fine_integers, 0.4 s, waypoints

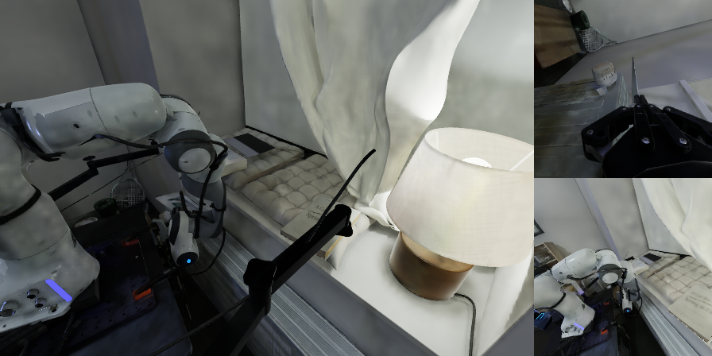R 309 376 -159, 11 98 -14, 24 11 96, 3. Camera 205 -550 537, 47 71 -52, 84 -55 0
30935,37623,-15942,-3968,-22782,-20063,251

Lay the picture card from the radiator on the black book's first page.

27146,31026,-2868,93,-21767,-16107,0
